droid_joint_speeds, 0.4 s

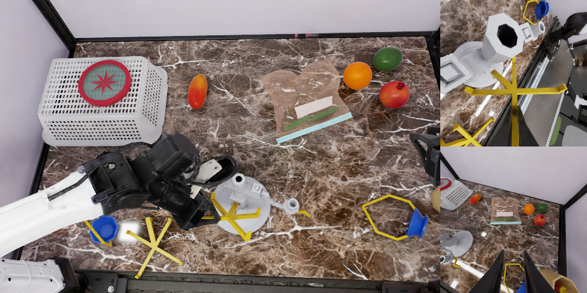R joints 22 51 63 -47 -1 -1, 266 -308 294, 76 27 -59, 34 -94 0, 30. L joints -55 86 69 -46 28 -17, 141 64 173, -16 -60 -78, -65 -53 54, 8. Camera -6 -5 850, 41 8 -91, 4 -100 -7

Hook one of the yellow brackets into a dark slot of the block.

[0.00, 0.00, 0.00, 0.00, 0.00, 0.00, 0.69, -0.34, -0.41, -0.71, 0.70, -0.56, 0.00, 1.00]
